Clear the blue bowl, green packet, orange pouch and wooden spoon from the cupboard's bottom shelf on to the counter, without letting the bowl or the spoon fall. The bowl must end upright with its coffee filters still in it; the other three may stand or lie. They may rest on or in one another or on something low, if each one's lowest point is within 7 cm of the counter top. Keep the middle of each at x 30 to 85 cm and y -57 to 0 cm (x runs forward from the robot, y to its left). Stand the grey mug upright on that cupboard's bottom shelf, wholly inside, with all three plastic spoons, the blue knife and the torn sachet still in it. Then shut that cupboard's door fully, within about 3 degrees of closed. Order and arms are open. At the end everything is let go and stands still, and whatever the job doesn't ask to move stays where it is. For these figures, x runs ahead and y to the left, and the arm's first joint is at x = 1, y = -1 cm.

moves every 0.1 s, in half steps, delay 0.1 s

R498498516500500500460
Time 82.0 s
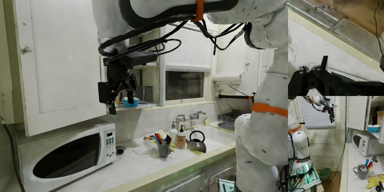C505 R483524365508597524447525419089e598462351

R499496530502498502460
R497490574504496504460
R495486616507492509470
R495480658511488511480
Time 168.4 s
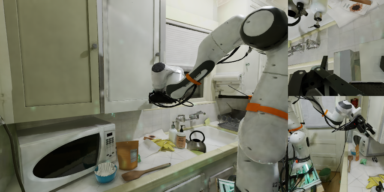C505 R528536497512564576401501515089e599461366

R495498506
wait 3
R503498490
R508496481
R525488452
R542480422
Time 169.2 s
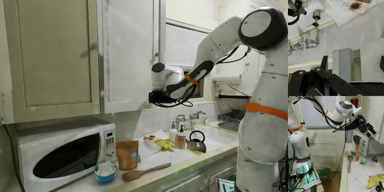C505 R528536498512564576401500515089e600461365

R559474393
R574472375
R572478384
R562488400
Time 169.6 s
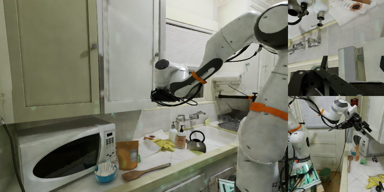C505 R534531486511563577401499514089e609463357

R547500426
R535508447
R526512462
R521512470494502497500
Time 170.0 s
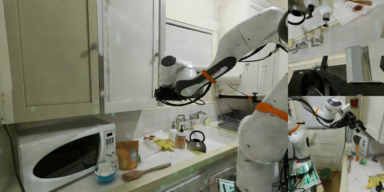C505 R537530481511563577401499514089e616465352

R516510475
R510504483
R507500491
hold
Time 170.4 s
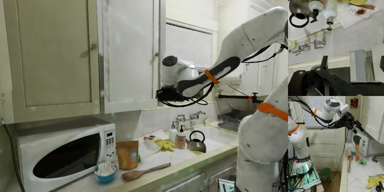C505 R539531478511564576401500514089e618465350

hold
R498500504
R498502504
R498502504
R498502504
R498502504
R498502504
R498502504
R498500504
R498500504
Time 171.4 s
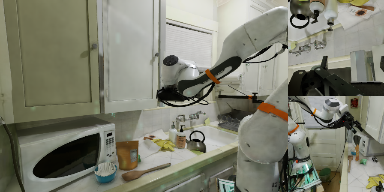C505 R539531478511565575401500514089e618466350

R498498504
R498498504
R498496504
R498496504
R498496504
R498498504
hold
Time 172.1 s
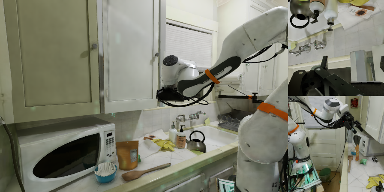C505 R539531478511565576401500514089e618465350

hold
hold
hold
hold
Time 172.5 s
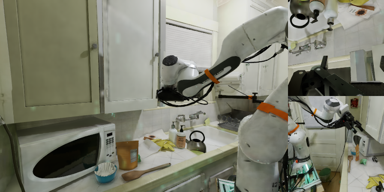C505 R539531478511565576401500515089e618465350

hold
hold
hold
hold
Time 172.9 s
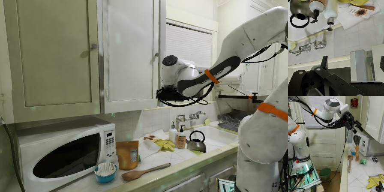C505 R539531478511565576401500515089e618465350

done
